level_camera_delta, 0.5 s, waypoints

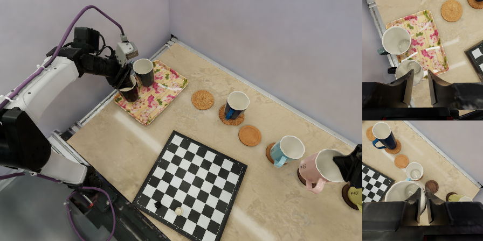R 405 496 121, 0 61 79, 100 -8 6, 12. L -198 599 442, 61 71 36, 52 -2 -85, 34. Camera 762, -1 91 42, 100 1 0

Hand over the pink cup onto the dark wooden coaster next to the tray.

R594586509501492506488 L500500500500500500501
